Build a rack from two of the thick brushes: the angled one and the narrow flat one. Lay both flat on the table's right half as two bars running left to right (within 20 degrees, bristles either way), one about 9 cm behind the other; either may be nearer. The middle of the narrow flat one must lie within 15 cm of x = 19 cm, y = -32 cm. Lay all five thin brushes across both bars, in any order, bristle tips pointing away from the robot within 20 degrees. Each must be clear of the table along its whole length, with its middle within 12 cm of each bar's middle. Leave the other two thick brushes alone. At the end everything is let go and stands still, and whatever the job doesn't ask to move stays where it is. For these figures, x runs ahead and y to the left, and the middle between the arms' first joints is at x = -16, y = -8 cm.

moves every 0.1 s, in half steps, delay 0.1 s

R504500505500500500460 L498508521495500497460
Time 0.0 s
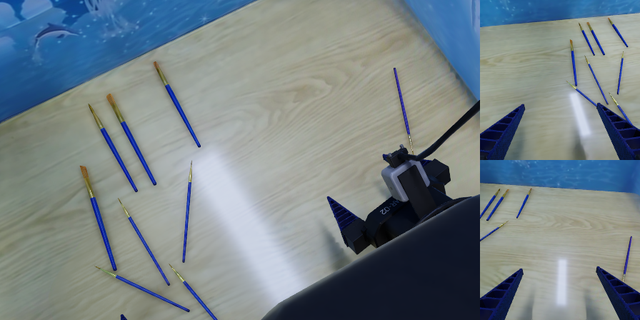C573 R541693304451557566580500560104e612630208 L447694251473558577594497535103e490633141

R509500509500500500460 L496514543490500497460
R512500515500500500460 L491512565490500497460
R514500516500500500460 L492518568487500495460e457574570
R518500518501500498462 L492518572487500495464e440570577
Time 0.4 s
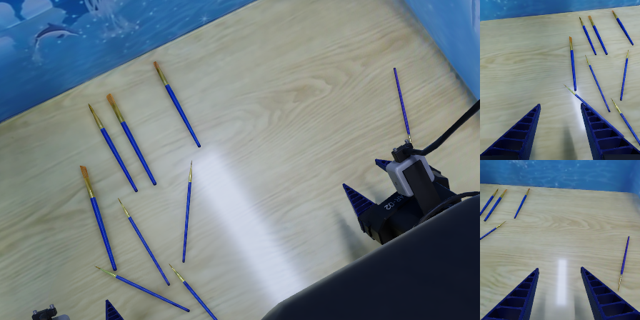C573 R543693306450557565580501560053e614630209 L446698259474564572593498535050e488642150

R519500519501500498477 L494518573486502497480
R517500520500500500492 L495520572487500495494
R517500520 L493520571485500494500e436544591
R517498520 L491522570484500496500e421534592
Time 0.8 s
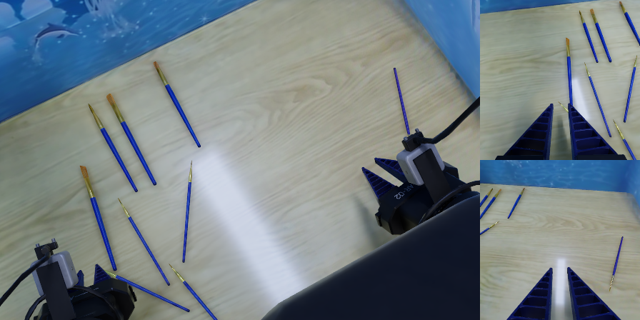C573 R546693309451558565580500560023e617630213 L445702273477573565593498536023e479654167

R517498520 L489520569485502499500
R509500514 L497514541490500497500
R506500510 L496512534493500496500e452502545
R507500508 L496518534488500496500e439498549
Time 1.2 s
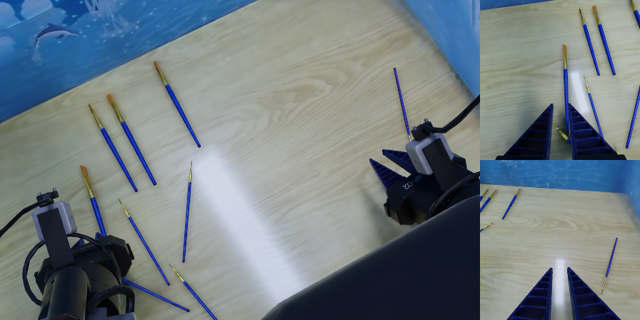C573 R549693312451558565580500560023e620629216 L443706284478579558593499536023e468659182

R508498511 L494514538489502499500
R505498507 L500512527492500498500
R504498506 L499512520493498496500e466494532
R502500505 L498512517493500496500e459490528
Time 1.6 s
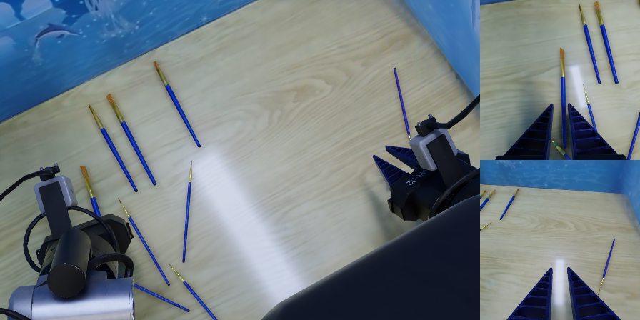C573 R550693313451557565580500560023e621629217 L443708290480583553593499536023e460659191

R502500505 L495510513493502501500
R503500504 L499510511
R503500504 L500508509496500498500
R503500504 L500508509495500497500e474490520
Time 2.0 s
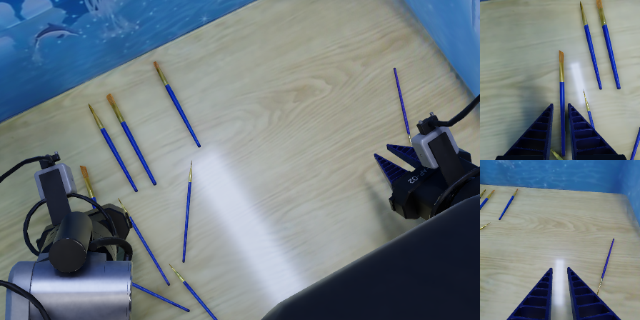C573 R551693314451557565580500560023e622629218 L442710293481585550593500536023e455657196

R502498505 L499508511495500497500e468488522
R502498505 L497508510
L500506504
hold
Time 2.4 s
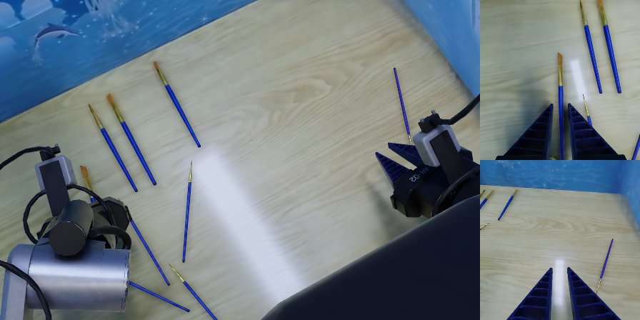C573 R551693315451557565580500560023e622628218 L442711295482586548593500536023e452656199

hold
hold
L502506501
L502510501
L501508498497500501500
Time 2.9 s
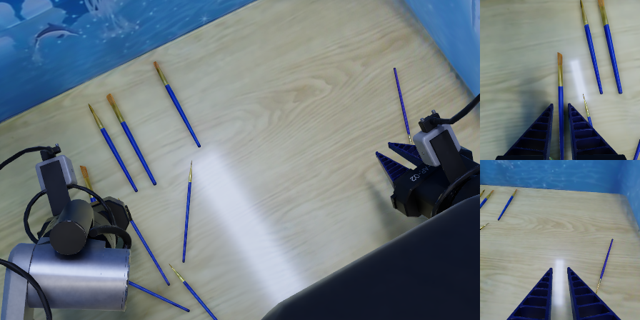C573 R551693315451557566580500560023e622628219 L442712295482586548593500536022e452656199

L501510498
L500510500e486494502
L500508500e482494500
L496508498
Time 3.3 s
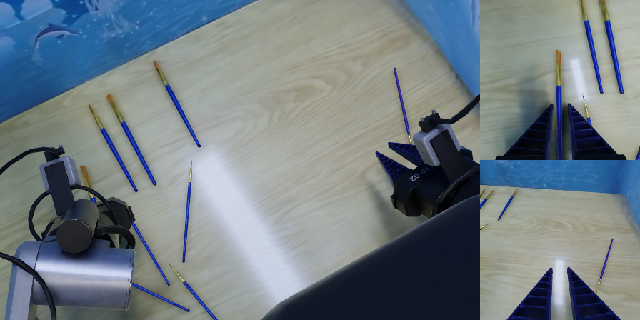C573 R551693315451557566580500560023e622628219 L442714295482587547593500536022e451656200

L500512500
L499510497
L497510496
L498512499
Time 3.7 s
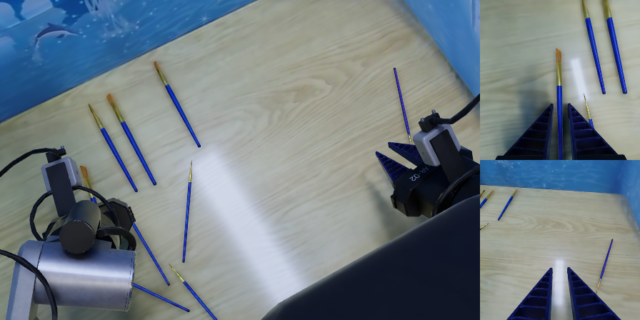C573 R551693315451557566580500560023e622628219 L442716295482586547593500536022e450655200

L499514497
L501510498e489496499
L499508497e487496498
L496508498
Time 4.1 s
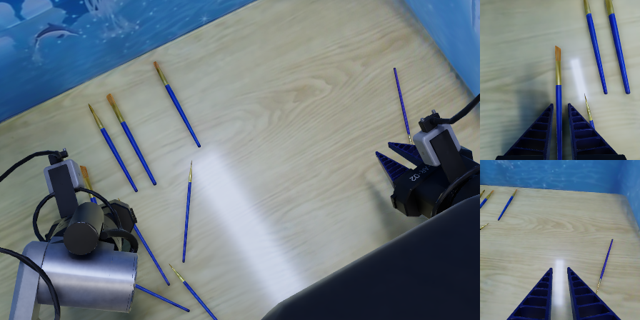C573 R551693315451557566580500560023e622628219 L442718295482587547593500536022e450655200

L498508499
L498508499
L498508499
L500508500
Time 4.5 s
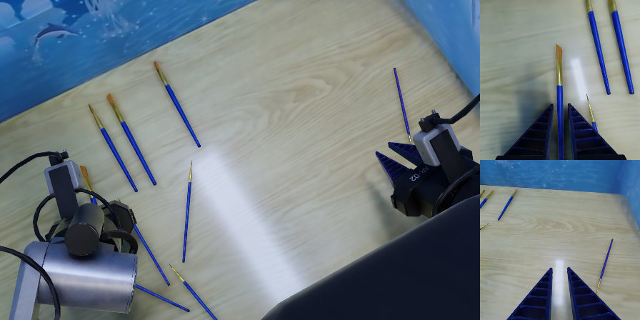C573 R551693315451557566580500560023e622628219 L442719295482586547593500536022e449655200

L499510497
L500500500
L500500500500500500500
hold
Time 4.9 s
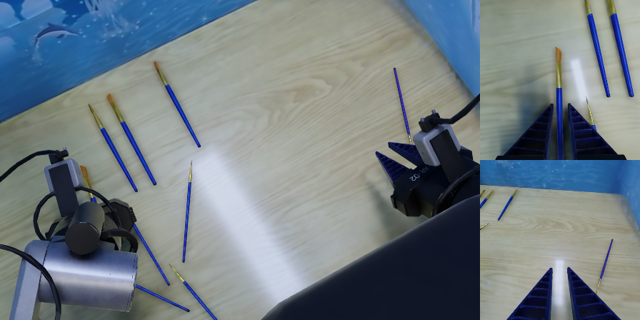C573 R551693315451557566580500560023e622628219 L442719296481586547593500536022e449655200

hold
hold
hold
L499502497500500500478
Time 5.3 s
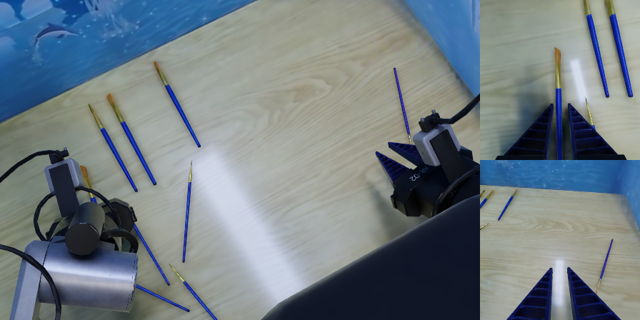C573 R551693315451557566580500560023e622628219 L442719296482586548593500536022e449655200

L499502497500500500478
L499502497500500500490
L501502498500500500494
L501490498500500500494
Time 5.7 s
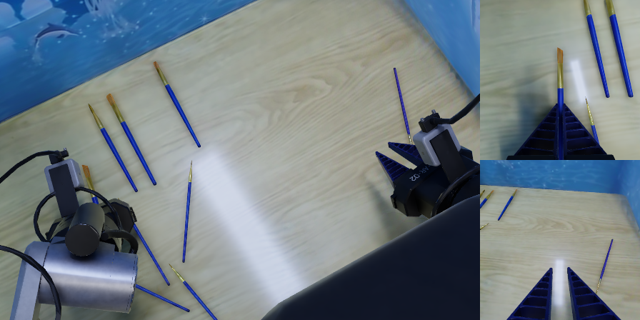C573 R551693315451557566580500560023e622628219 L442719296482586548593500536007e449655200

L499476497500500500494
L499456502
L498444504
L499460506
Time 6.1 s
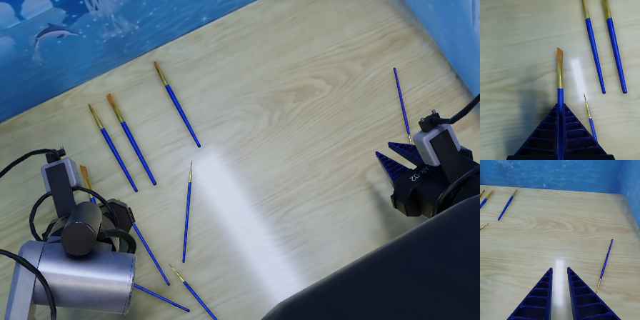C573 R551693315451557566580500560023e622628219 L442714295482586547593500536007e448655199

L497484505
hold
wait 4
L522498500500512500494
L547498497500522500494
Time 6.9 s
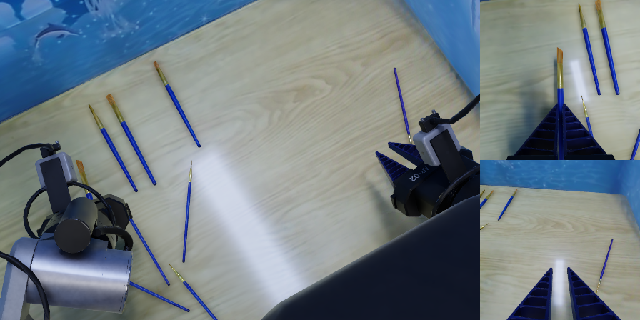C573 R551693315451557566580500560023e622628219 L443710296482586548594500534007e447654200

L565498495500530500494
L571500494500534500494
L573500493500536500494
L574500491500536500494
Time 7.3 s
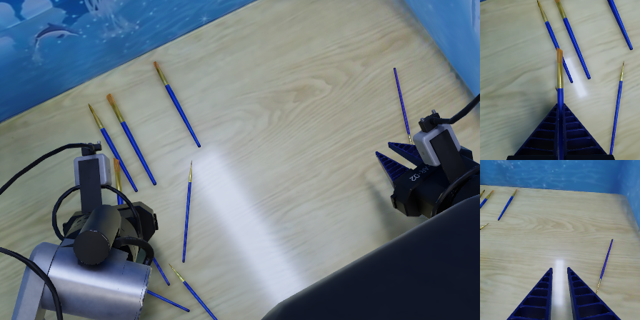C573 R551693315451557566580500560023e622628219 L455710295493586551599500513007e446654199

L573498493500534500494
L573498494500534500494
L574498495500536500494
L573498494500536500494
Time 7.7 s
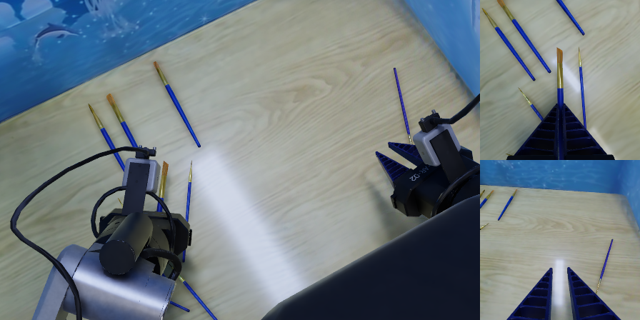C573 R551693315451557566580500560023e622628219 L470710293506586551599500488007e446654199

L573496494500534500494
L571498494500534500494
L575498494500536500494
L575498494500536500494
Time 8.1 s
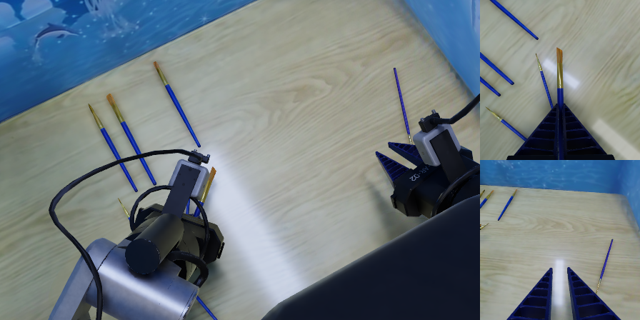C573 R551693315451557566580500560023e622628219 L484710292518586547593501464007e445653202

L573498493500534500494
L573500493500534500494e516502526
L573500493500536500494
L573500493498536499494
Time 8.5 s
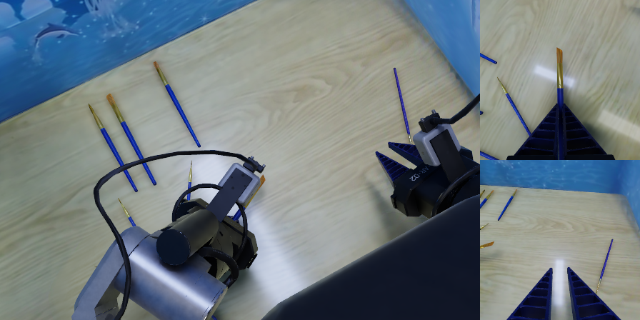C573 R551693315451557566580500560023e622628219 L499709290529586541581501441007e447653208

L571500494500534500494
L571500494500534500494
L572506492500534500494
L570512495500534500494
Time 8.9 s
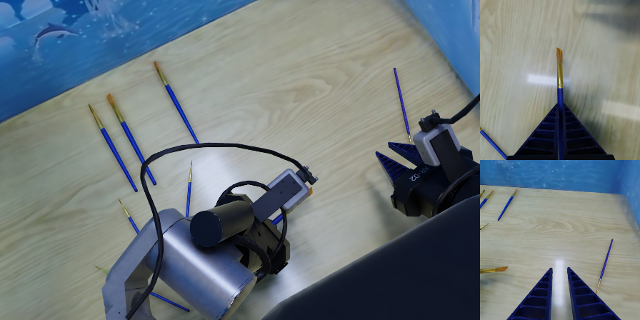C573 R551693315451557566580500560023e622628219 L514709289539586533564501423008e450652215

L556526492498526499494
L540534496500520500494e510490530
L521538495499510502494e502492519
L507536499
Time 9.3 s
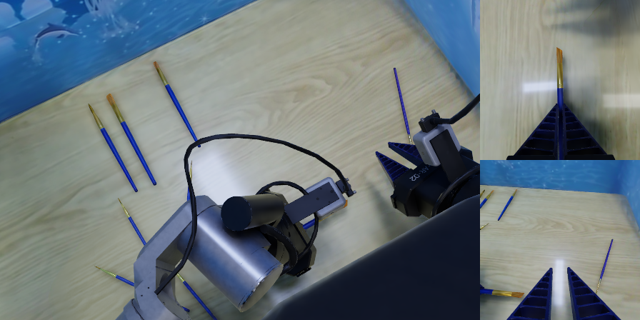C573 R551693315451557566580500560023e622628219 L524714288545586526549500413007e453651221

L501528498
L503518499
L503510499
L504506497e490492511
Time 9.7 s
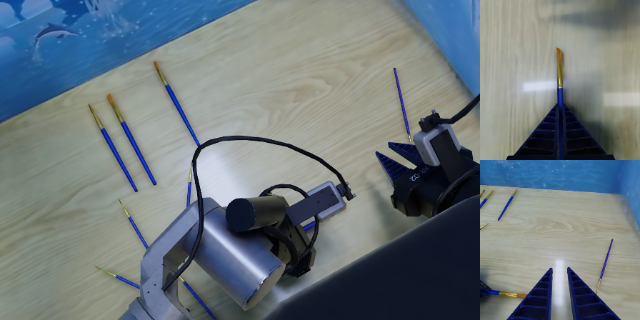C573 R551693315451557566580500560023e622628219 L524718288544586525549500413008e454651222

L501504498500502500516e487488512
L496504498500502500516
L498492499500500500512
L501482498
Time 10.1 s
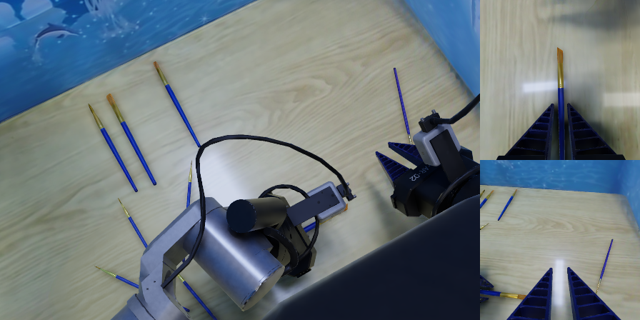C573 R551693315451557566580500560023e622628219 L525718288544586525549500413021e452649223

L501456503
L499438502e477478522
L503456504e482482518
L504486502
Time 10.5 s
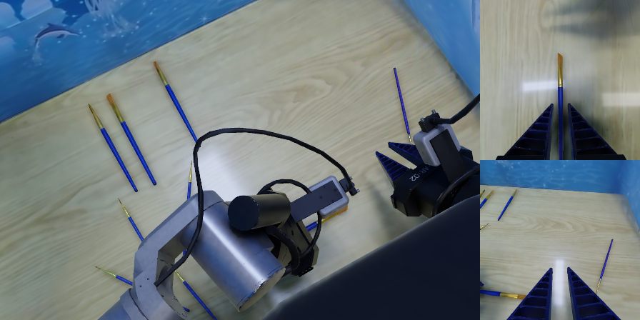C573 R551693315451557566580500560023e622628219 L525710288544586525549500413022e450648225

hold
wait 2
L486500513498490499500
L471498530499478497500
L455500544499466497500
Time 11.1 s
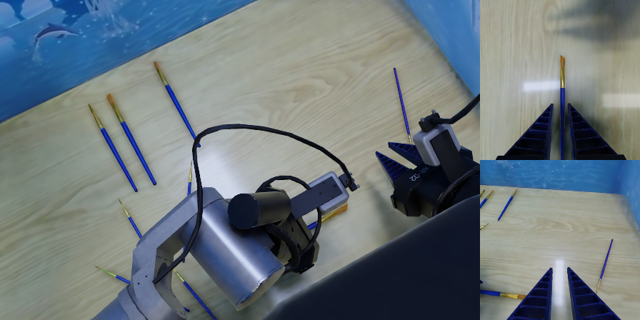C573 R551693315451557566580500560023e622628219 L523709290544586527553499415022e449647225

L449502546499462497500
L449500548499464497500
L451500547499464497500
L450500549499462497500
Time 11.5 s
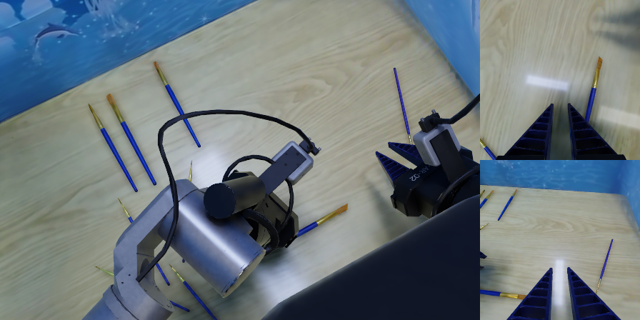C573 R551693315451557566580500560023e622628219 L513709299537585537573498432022e449648224

L453498548500462496500e497496505
L451498547502462496500e496494507
L449498548501464498500
L450498549501464498500
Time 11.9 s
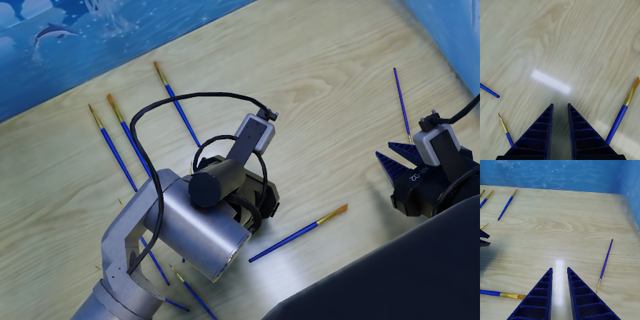C573 R551693315451557566580500560023e622628219 L504709309528584546589496454022e449647224

L452498550502464496500
L453500548500464496500
L450498549502462496500
L452496550501462498500e505488525
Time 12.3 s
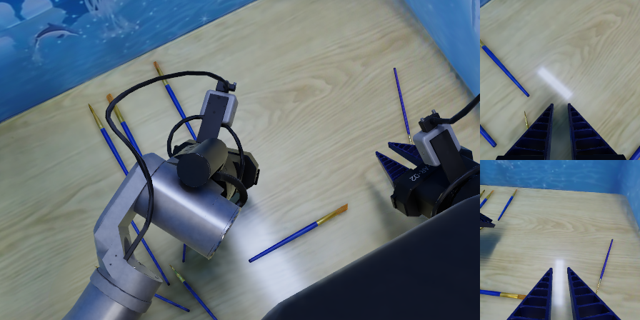C573 R551693315451557566580500560023e622628219 L494709318517584552598493479022e452647227

L454500546501464498500e503482529
L454500546503466499500
L459504540502466496500
L476500526501478498500
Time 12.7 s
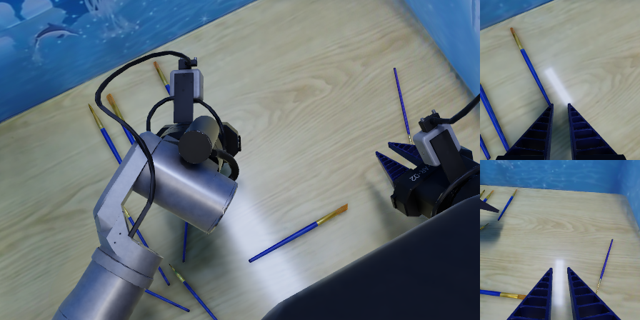C573 R551693315451557566580500560023e622628219 L484709327504583556599492505022e454645231

L478502520503478499500
L477504524503474499500e502482523
L481506519501480498500e495478527
L480506517502482501500
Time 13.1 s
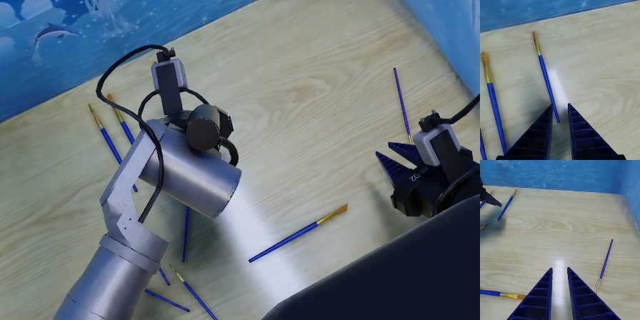C573 R551693315451557566580500560023e622628219 L480709332496582557597490523022e456644235

L482510513500478500500
L489506512501482498500
L489504512503486499500e500484518
L492504507502492501500e489482517
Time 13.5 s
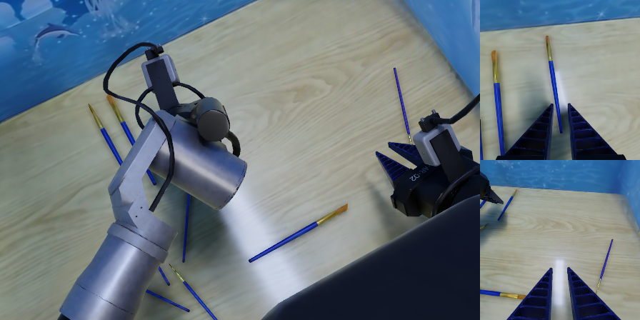C573 R551693315451557566580500560023e622628219 L477711335489582556593489535022e458642238

L492502507501494503500
L492504507500488500500
L494506508501486498500
L491506509503486499500
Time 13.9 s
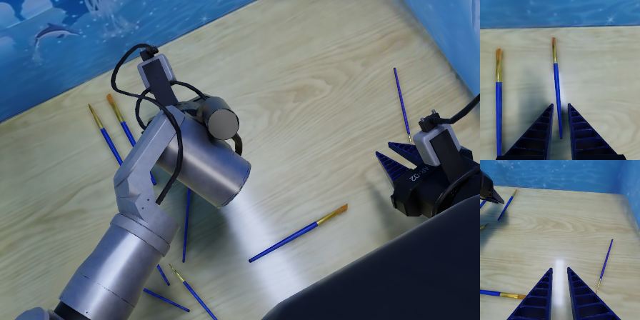C573 R551693315451557566580500560023e622628219 L476712336484582556590489542022e459640240

L493504505502490501500e499484515
Le493484514
L495496504
hold
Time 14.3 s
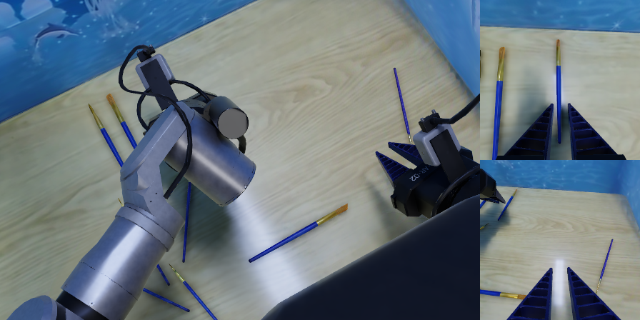C573 R551693315451557566580500560023e622628219 L475713337481581555588488547022e459638242

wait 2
L499512502
L501524503
L502526501
L500522500
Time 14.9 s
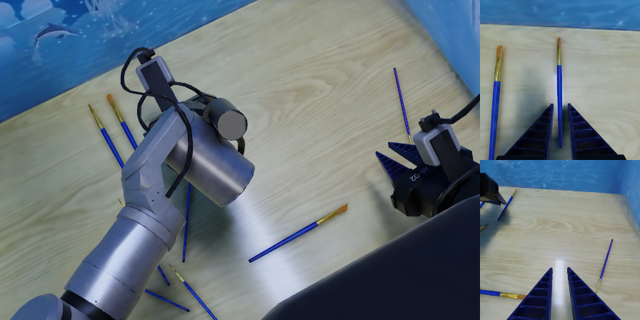C573 R551693315451557566580500560023e622628219 L475715337481581555587488547022e460638243

L501518498e498490508
L503514499e496488512
L496506503
L497506501
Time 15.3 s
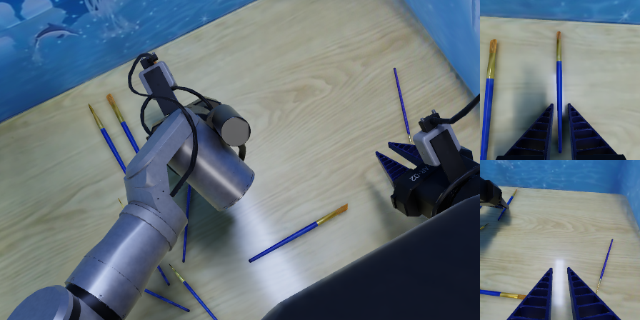C573 R551693315451557566580500560023e622628219 L475719337481581555587488547022e461637244

L499506497498500499478
L500506496498500499478
L502504496498500499490
L502504496500500500495e495494504
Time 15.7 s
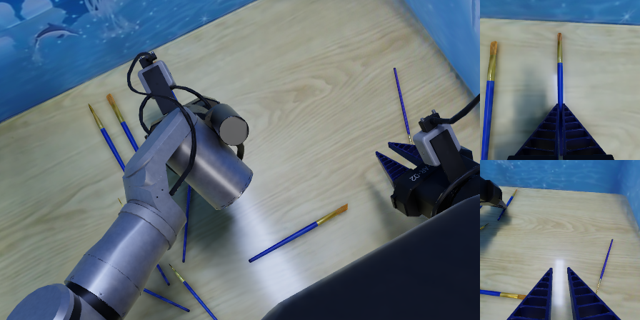C573 R551693315451557566580500560023e622628219 L474719338481581555588488547006e461636244

L502490496500500500495
L502478496498502499495
L504456502
L504444505
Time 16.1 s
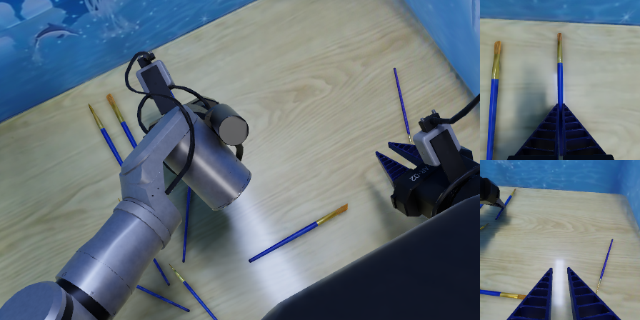C573 R551693315451557566580500560023e622628219 L474716337481582555587488547006e458635245

L504462505
L505486503
hold
hold
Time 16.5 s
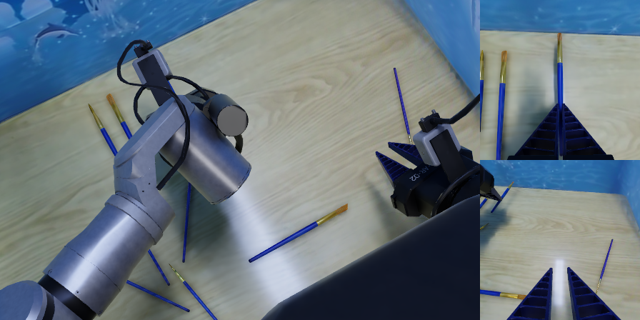C573 R551693315451557566580500560023e622628219 L475710337482581555588488547006e455634245

L512498490500512500495
L518498482500524500495
L526500475500532500495
L530500473500536500495
L531498471500538500495
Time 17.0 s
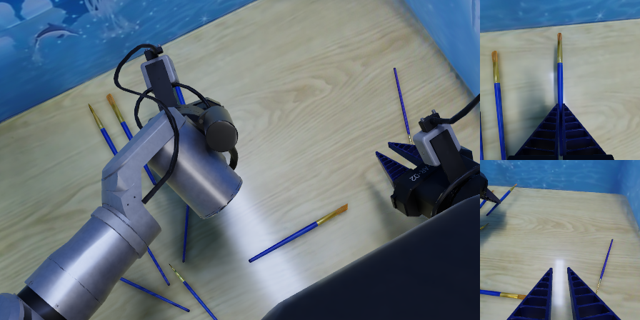C573 R551693315451557566580500560023e622628219 L478710334492582557595488530006e449634242

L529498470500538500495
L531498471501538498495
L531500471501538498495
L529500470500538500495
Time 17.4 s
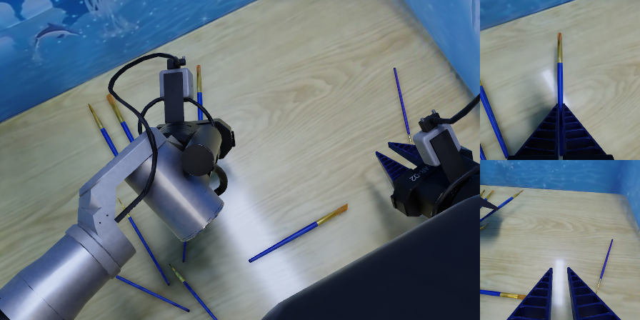C573 R551693315451557566580500560023e622628219 L484710328508581557599488503006e442633238

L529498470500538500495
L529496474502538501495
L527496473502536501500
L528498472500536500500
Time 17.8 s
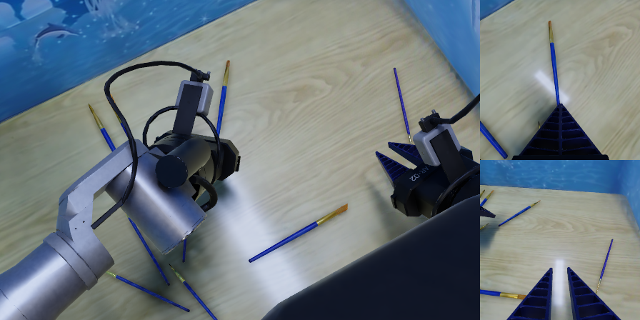C573 R551693315451557566580500560023e622628219 L490710321523581553596488476000e437630236

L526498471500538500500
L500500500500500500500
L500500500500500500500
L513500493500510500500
